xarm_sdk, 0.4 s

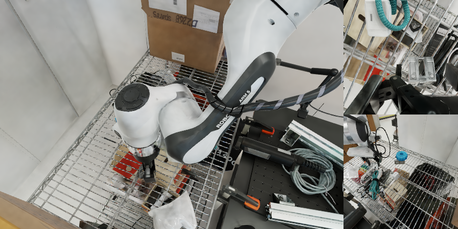R 589 170 35, -3 -2 -100, -53 85 0, 65. Camera 411 381 682, 26 -53 -80, -90 -44 0
arm.set_servo_cartesian([589.2, 170.2, 35.4, 179.9, -1.9, -148.1])
arm.set_gripper_position(625)

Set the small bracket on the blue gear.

arm.set_servo_cartesian([601.1, 176.4, 13.4, 180.0, 0.0, -148.4])
arm.set_gripper_position(630)
